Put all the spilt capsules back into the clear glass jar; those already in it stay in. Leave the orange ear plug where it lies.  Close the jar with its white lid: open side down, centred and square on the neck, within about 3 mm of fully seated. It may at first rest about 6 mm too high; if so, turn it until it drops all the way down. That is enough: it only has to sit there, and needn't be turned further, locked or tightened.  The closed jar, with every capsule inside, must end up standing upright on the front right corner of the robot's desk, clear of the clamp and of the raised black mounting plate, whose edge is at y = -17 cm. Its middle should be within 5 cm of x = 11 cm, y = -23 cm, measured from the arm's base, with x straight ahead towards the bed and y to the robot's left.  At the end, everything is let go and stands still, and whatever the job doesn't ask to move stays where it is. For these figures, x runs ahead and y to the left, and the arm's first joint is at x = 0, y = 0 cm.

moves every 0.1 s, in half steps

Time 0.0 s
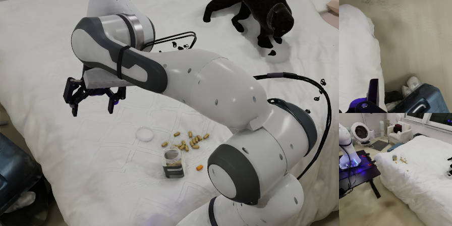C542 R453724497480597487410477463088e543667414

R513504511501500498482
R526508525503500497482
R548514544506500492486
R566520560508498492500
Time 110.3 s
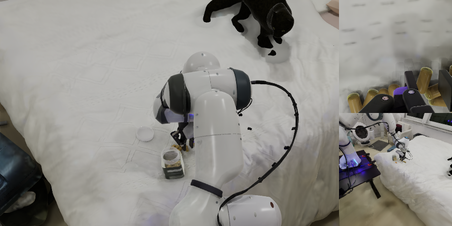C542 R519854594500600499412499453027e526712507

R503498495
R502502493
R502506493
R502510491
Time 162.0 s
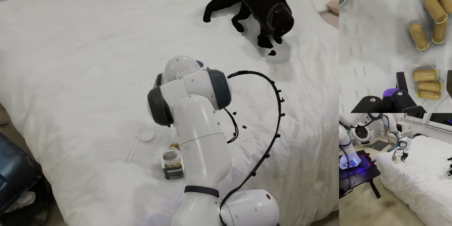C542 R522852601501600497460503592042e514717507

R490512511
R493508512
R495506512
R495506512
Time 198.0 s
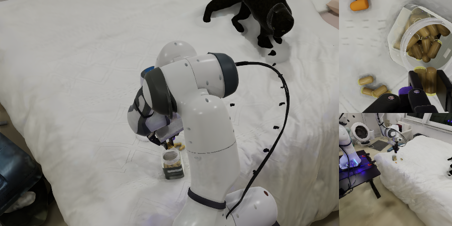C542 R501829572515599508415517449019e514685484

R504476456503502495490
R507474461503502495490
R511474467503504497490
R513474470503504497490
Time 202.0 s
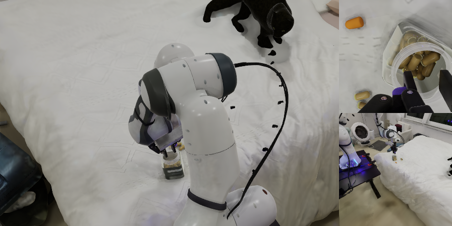C542 R502831566517598508415519450028e512684482

hold
hold
hold
R500484500
R500468502
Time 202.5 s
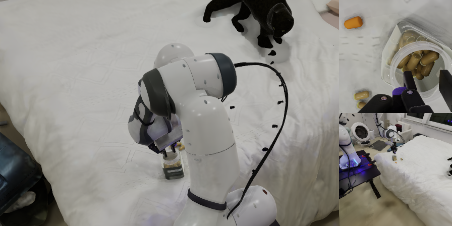C542 R502831566517598508415519451028e513684482

R502444516498498500513
R506424523499496502513
R513440546495488505510
R521466563492482508500
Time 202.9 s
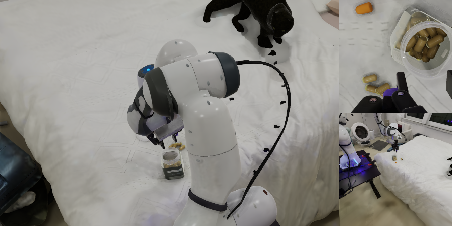C542 R502823571517598509416519449042e514683481

R526494568490482511500
R526522574488480511500
R521544579488478511500
R514554577488478511500
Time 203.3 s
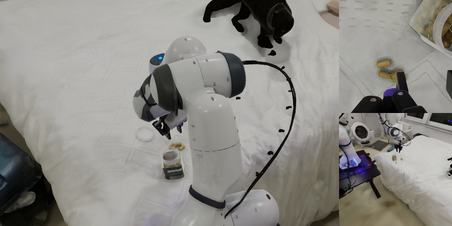C542 R506823580512599508419515443042e518686486

R512566575489476513500
R509572572489476513500
R510572566489478513500
R505554548490484511500
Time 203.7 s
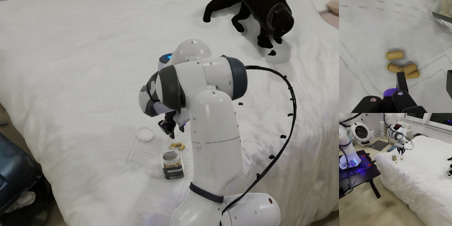C542 R509832590507600505425509434042e521695496

R502548541492486510500
R498540533494486508500
R497536530494486508500
R498532527494488508500
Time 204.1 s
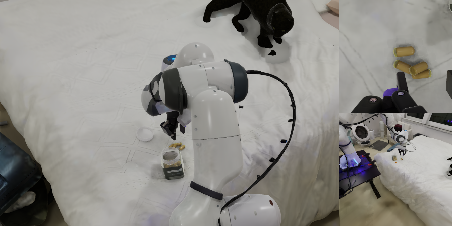C542 R510839595505600502429505430042e523702501

R499528523494490508500
R500522518496492507500
R500520516496492507500
R499518515496492507500
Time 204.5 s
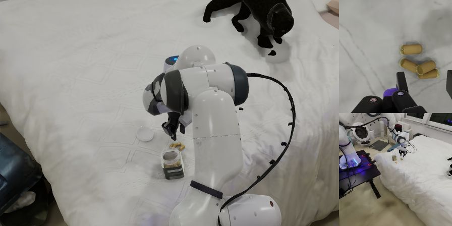C542 R510842598503600502430504428042e524706504

R499518513496492507500
R501520512496492507500
R500516510496494507500
R499512506495494505500
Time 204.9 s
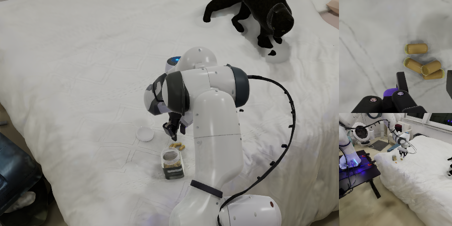C542 R510844599502600501432502427042e524708505

R497506505497496505500
R497502503497496505500
R496502501497496505500
R496502501497496505500
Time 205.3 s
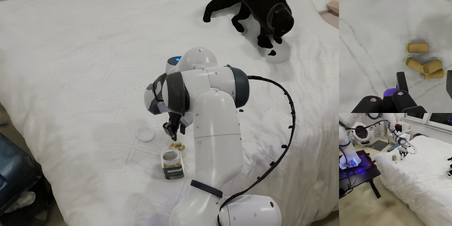C542 R510845599502600500432501427042e525709506

hold
hold
hold
hold
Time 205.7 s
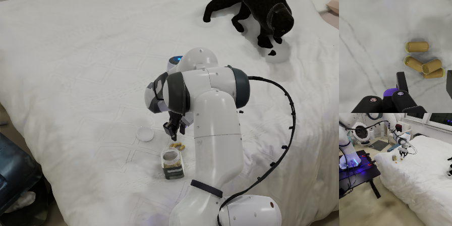C542 R510845600500600499433500426042e525710506

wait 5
R509510494
R516520488
R523534484
R526542481
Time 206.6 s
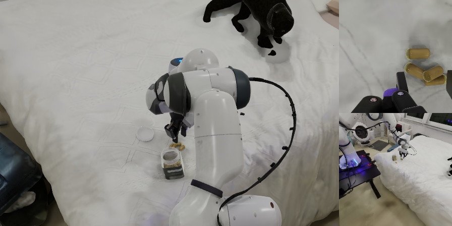C542 R512848598500600498433499426042e526711507

R521536485
R516532490
R510528491
R507520494
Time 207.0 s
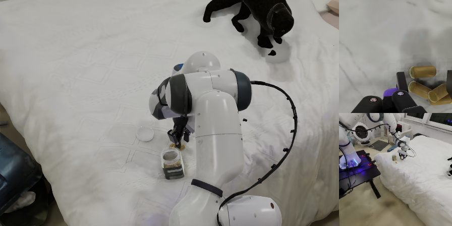C542 R514852597500600497433498426042e527713508

R505512497
R505506497
R504502499
R504502499
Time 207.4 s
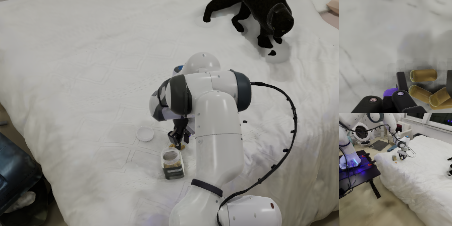C542 R514854597500600497433498426042e527714508

R504502499
R505500497
R505500495
R505496497
